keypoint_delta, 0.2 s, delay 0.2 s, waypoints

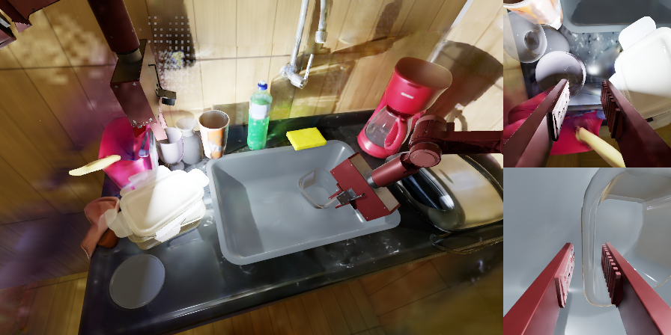R 295 587 399, -20 94 27, -56 -33 76, 24. L -179 358 416, 10 99 2, 20 0 -98, 30. Base. Head -8 49. Camera 529, 5 75 66, 100 -7 0

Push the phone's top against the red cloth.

R494420521503502495498499502 L482517497501500503502501494 B500500498
